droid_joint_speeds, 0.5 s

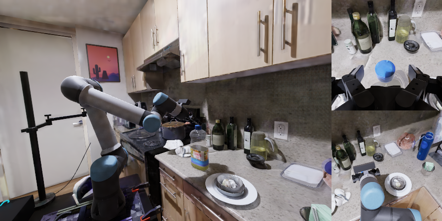R joints -205 -105 132 -169 -70 -15, 530 -3 295, 82 0 -57, 0 -100 0, 80. Camera 22 -658 468, 42 90 -10, 90 -43 -6

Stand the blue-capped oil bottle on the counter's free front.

[-0.08, -0.21, 0.01, 0.23, 0.06, -0.05, 0.06]
